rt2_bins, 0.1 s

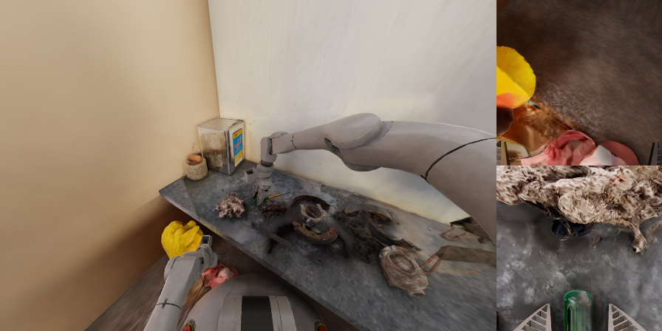R 601 -22 22, 0 15 -99, 93 37 6, 45. L 435 217 -237, 50 -2 -87, -1 -100 2, 119. Base. Camera 43 24 605, 84 0 -54, 0 -100 0

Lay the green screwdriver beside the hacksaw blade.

0 127 128 128 128 128 128 255 128 128 128 128 128 128 3 128 128 128
